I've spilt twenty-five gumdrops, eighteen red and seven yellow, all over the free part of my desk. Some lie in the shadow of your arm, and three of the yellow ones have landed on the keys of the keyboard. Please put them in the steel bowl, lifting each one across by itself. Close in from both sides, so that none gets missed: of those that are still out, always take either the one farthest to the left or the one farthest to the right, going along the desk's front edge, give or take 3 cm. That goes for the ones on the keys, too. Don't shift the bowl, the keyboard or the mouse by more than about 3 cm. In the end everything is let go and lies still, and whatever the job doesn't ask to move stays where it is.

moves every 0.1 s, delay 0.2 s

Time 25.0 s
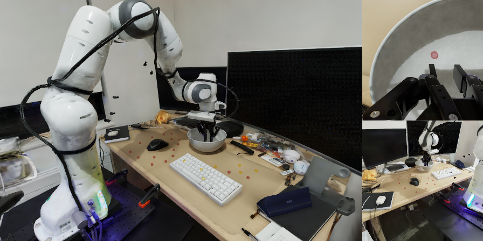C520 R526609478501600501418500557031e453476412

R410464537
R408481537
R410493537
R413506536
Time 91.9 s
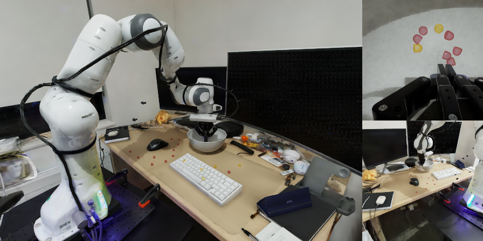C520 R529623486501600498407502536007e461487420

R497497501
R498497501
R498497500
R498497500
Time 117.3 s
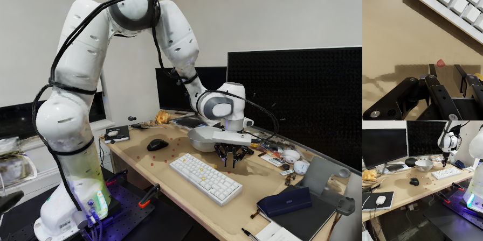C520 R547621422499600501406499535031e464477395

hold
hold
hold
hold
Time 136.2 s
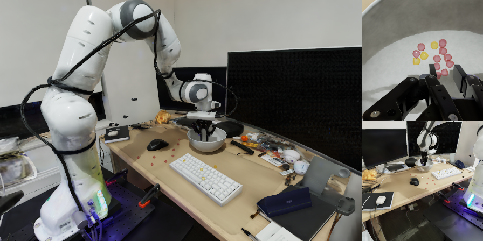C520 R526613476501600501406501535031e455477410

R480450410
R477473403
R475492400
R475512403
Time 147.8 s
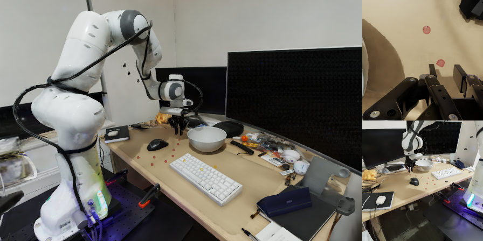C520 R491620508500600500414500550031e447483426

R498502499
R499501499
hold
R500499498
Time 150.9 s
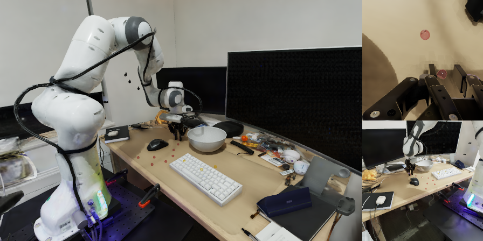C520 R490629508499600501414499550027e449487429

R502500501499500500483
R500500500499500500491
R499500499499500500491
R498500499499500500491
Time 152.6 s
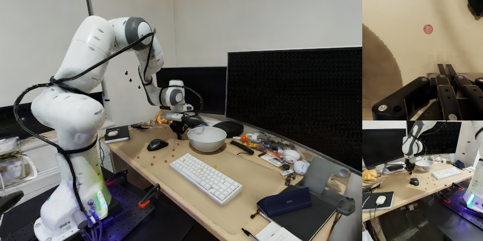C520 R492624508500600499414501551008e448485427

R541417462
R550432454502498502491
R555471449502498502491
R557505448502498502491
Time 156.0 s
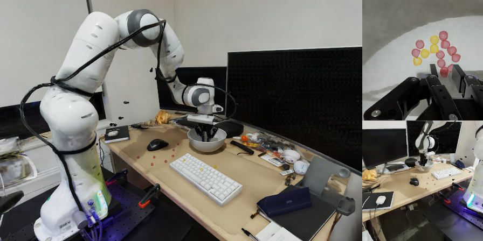C520 R529622482500600501414499551031e460484417

R501437448
R500429432
R499435417
R497443409
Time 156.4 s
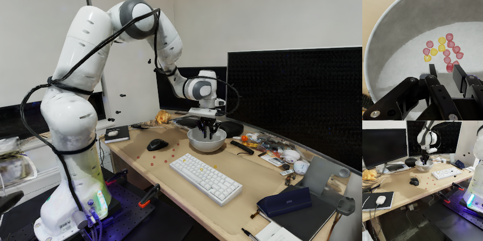C520 R532608474501600501414500551031e456477410

R494472411
R493497417
R492529434
R495552451
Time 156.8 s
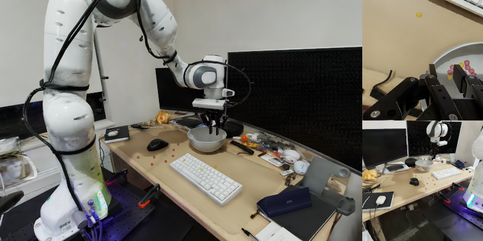C520 R534596448500600500414500552031e449468398

R497560470
R500561483
R504549493
R506537498
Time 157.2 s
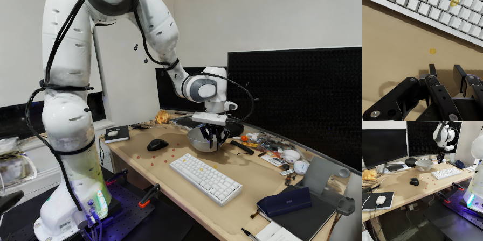C520 R532611434499600500414499552031e451469396

R507521500
R508510502
R508502502
R508499503
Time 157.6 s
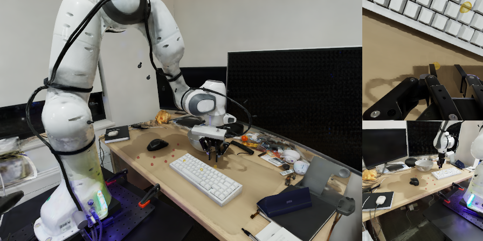C520 R531621433499600500414499551031e457472399

R508499503
R508499503
R507500502
R505501501
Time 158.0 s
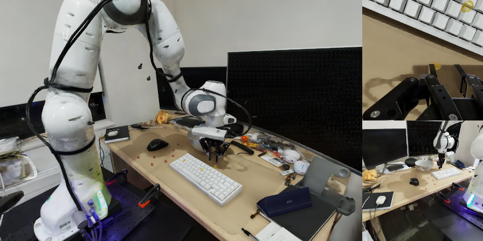C520 R532620434500600500414500551031e457473399

R503502500
R501502499
R500502499
hold
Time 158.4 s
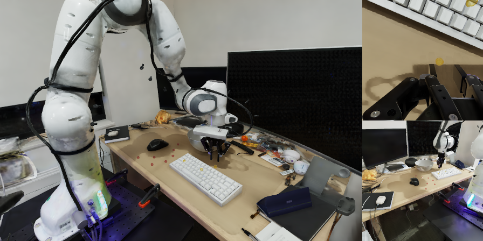C520 R533620434500600500414500551031e458473399

hold
hold
R499498499
R498499500
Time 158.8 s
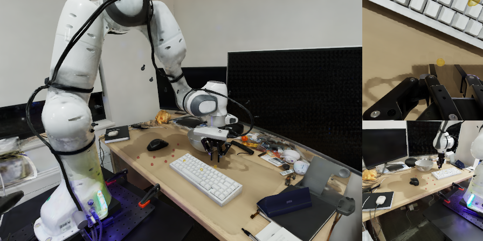C520 R534621434500600500414500551031e458474400

R498499500
R498499500
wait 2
R500503501
R502507502
R502515502
R503522502
R503524502
R504524503
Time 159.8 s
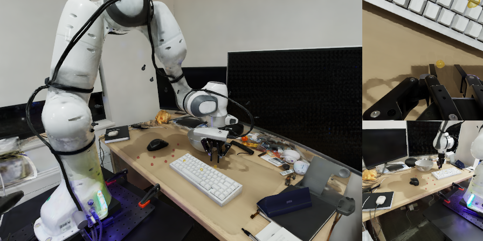C520 R533622433499600499414499551031e459475400

R504520503
R503515503502500498500
R503510504502500497500
R503506504502500497500
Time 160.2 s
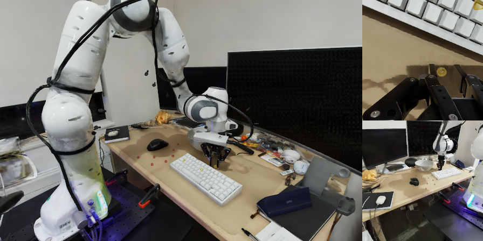C520 R532628433497600499414499551031e462477402

R503504504502500497500
R502504504
R502504504
R502504504
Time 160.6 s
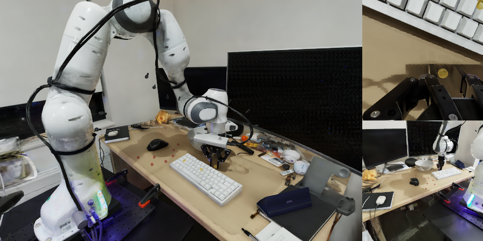C520 R533628433498600499414499551031e462478402

R500504502
R499503501
R499502499500500500469
R499500499500500500469
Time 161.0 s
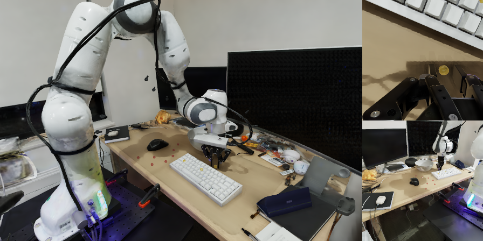C520 R533629434500600500414500551031e463478403

R499499499500500500473
R499499499500500500483
R499499499500500500492
R499499500500500500492
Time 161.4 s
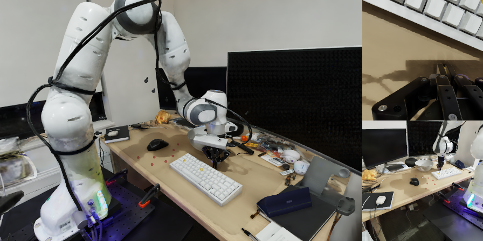C520 R533630434500600500414500551008e463478402

R499499500500500500492
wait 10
R500491500
R500484500
R500467501
R498452502
R495434508
R493420513
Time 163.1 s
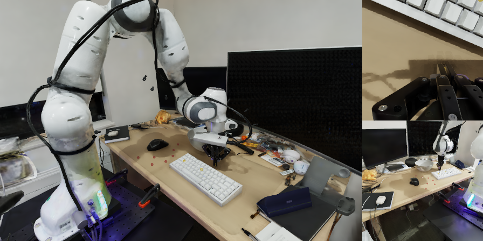C520 R534624435501600502414500551008e459475400

R490420526
R488426538
R488452553497501501492
R489477564497501501492
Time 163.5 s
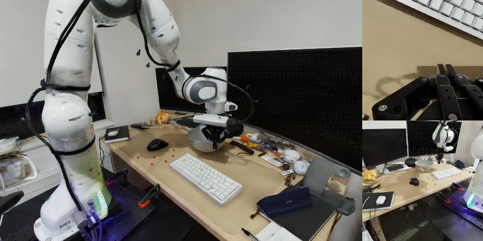C520 R533602442501600503413499550008e449468396

R492513568496501502492
R495539568496502502492
R500558558495502502492
R506568549496502501492
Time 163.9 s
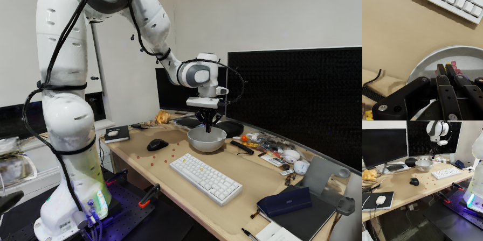C520 R526596460501600504413499549008e446468399

R511567537497502500492
R513561528497502499492
R513547520497502499492
R512535515498501499492
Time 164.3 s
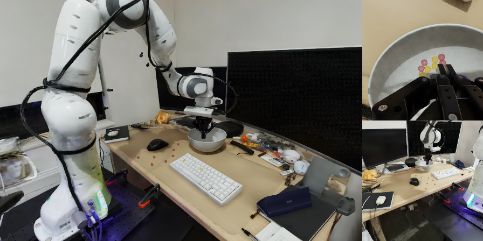C520 R524615472498600502413498550008e454476409

R511522512
R510513509
R509508507
R508506507
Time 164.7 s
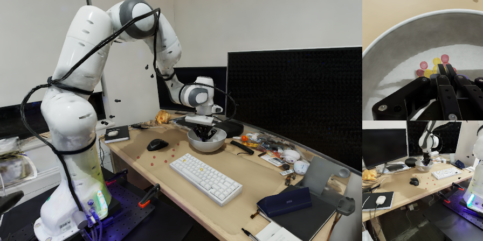C520 R525621473498600502413498550008e458480413

R508506506
R506507505
R504507503
R502505501
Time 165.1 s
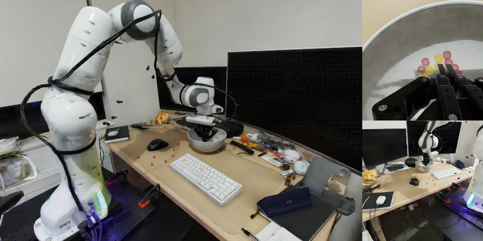C520 R527621475499600502413499550008e459481414

R501502499
R501499498
R500497497
R500497497
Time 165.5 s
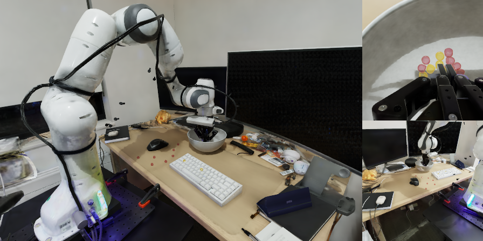C520 R527623476500600501414499550008e460483415

R499497497
R498498498
R497498498
R497498499
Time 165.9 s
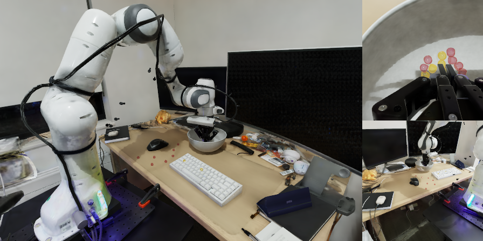C520 R528623475500600501414499550008e460483415

R498497499
R498497498
R499497499
R499498499
R499499499
hold
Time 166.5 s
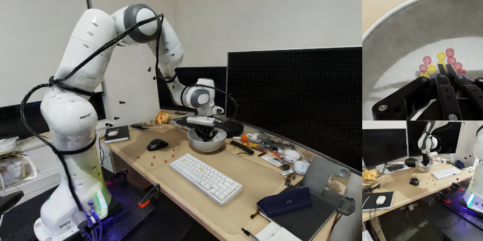C520 R527622475499600500414499550008e459482415

hold
hold
R499500499500500500523
R499500499500500500523
R497491499500500500522
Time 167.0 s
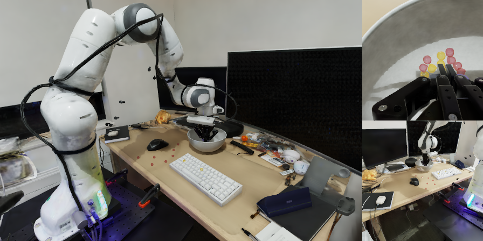C520 R527622475499600500414499550009e459482415

R496483498500500500512
R489462497
R482445496
R463432493
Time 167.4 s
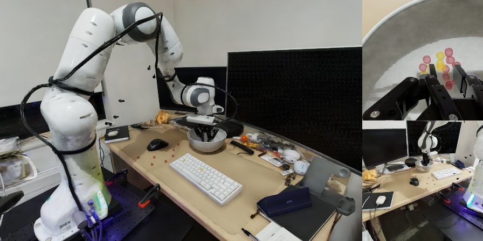C520 R527619475499600500414499550031e457479413

R446425490
R425438485
R410453481
R401478479
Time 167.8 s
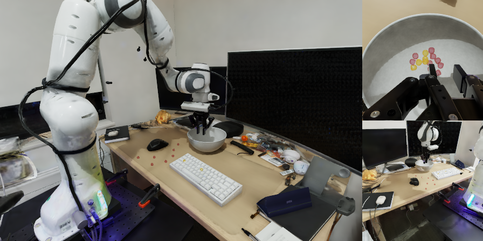C520 R516600474499600500413499550031e446470405

R398495477
R401511478
R407521481502501497500
R411529484503501497500
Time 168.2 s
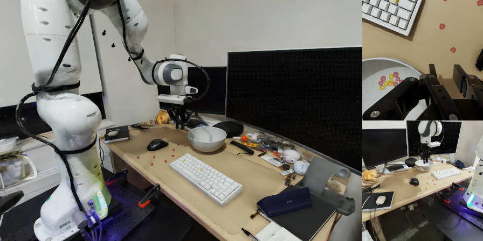C520 R486596468497600498413498550031e431462394

R415534486503501497500
R421537489504501497500
R427539491504501497500
R440535495504501498500
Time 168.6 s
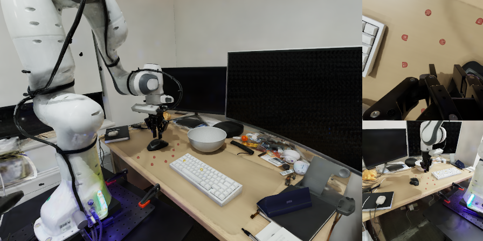C520 R455608461498600497413500550031e423459390

R450533498503501499500
R465527503503501499500
R475523507503501500500
R486515511503501500500
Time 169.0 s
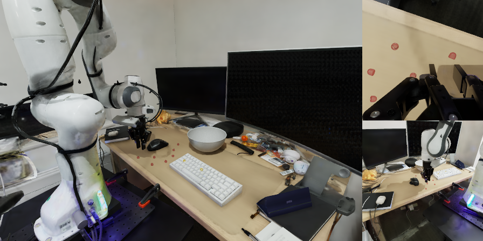C520 R440617457500600497413501550031e421460392

R493509513503501500500
R496504514503501500500
R498501514504501500500
R498500514504500500500
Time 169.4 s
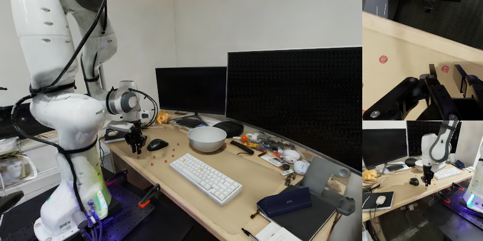C520 R438620456500600497414501550031e423461395

R498500514504500500500
R498501511
R499502508
R500502505
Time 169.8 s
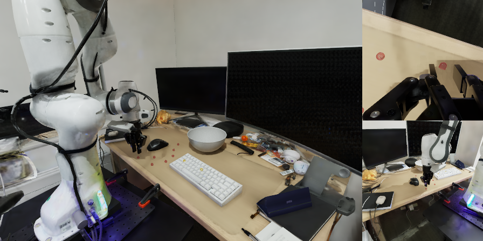C520 R438620458500600500413500550031e423461396

R501501504
R502500502
R502500501
R502500500
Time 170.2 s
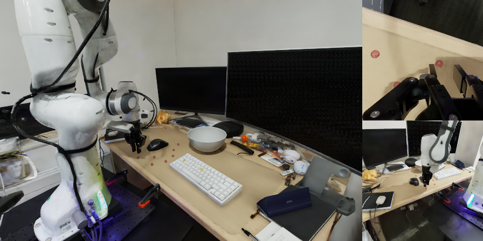C520 R437620460500600501414500550031e423461397

hold
hold
hold
hold
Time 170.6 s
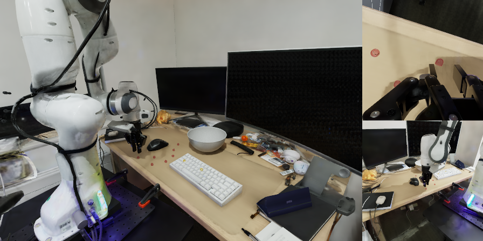C520 R437620460500600501414499551031e424461398

R500504500
R501508501
R501516502
R501522503
R502523502
R502523501
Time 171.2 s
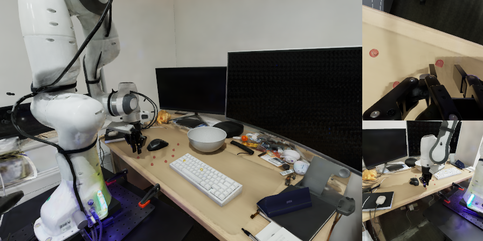C520 R437622460501600501413500550031e426462400

R501518500
R499513499
R498507500
R498503501
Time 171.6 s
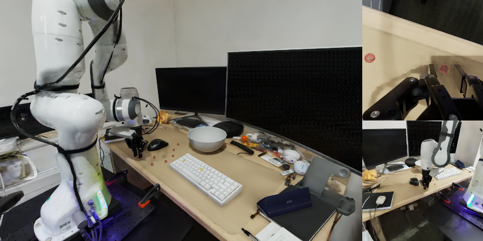C520 R438628459499600500414499550031e430465406

hold
hold
hold
hold
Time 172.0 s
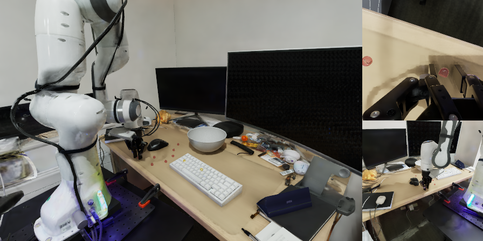C520 R437629459499600500414499550031e430466407

hold
hold
R500500500500500500469
R500500499500500500469
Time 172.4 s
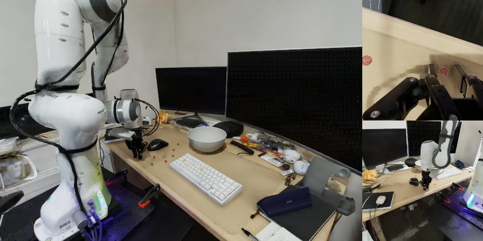C520 R437629460500600501414500550031e430466407

R500500499500500500473
R500500499500500500483
R500500499500500500491
R500500499500500500492
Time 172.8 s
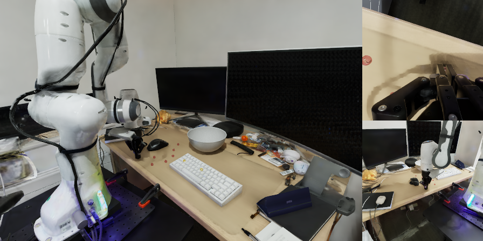C520 R438629460500600501414500550008e430466407

R500500499500500500492
hold
R501492500
R503485500
R515469503
R528454503
R549441505
R564434506
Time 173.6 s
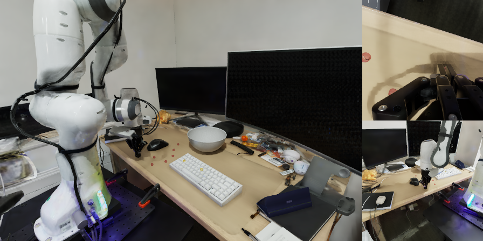C520 R441623462499600501415498552008e428463402

R573435508
R578441509
R581450510
R582459512498498502492
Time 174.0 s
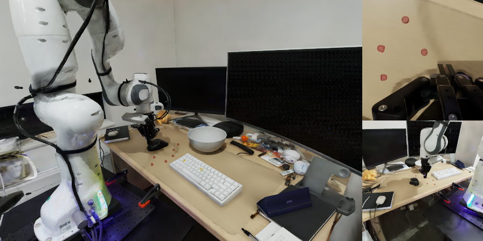C520 R463606466502600502414501552008e425460392

R583469514498498503492
R585477517498498503492
R588491519497498504492
R590502520497497504492
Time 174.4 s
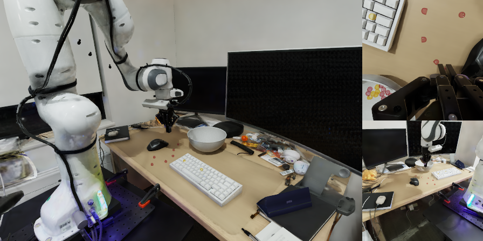C520 R489594470503600503415501553008e430461392

R589521520497497504492
R587536521497497504492
R571554518497497504492
R557565516497497504492
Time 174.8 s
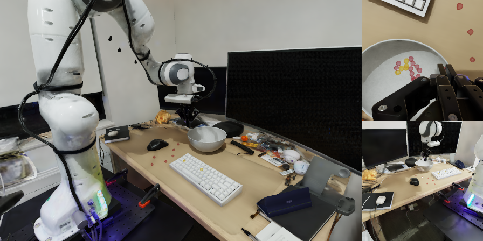C520 R511596474503600502415501553008e441466400

R538566513498497503492
R526562512500497502492
R516547509500497502492
R510534507501497501492
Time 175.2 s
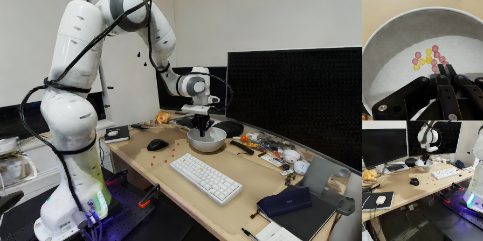C520 R524614476501600500415501553008e454477411

R508518505501497501492
R506507503501497501492
R505502502501497501492
R504500501
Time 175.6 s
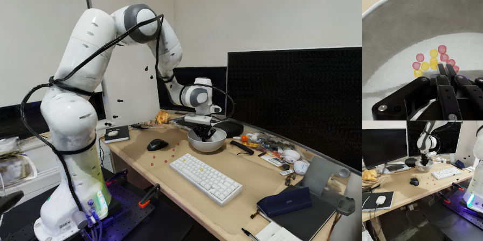C520 R526622478501600499415501553008e459482415

R503500500
R502501500
hold
hold
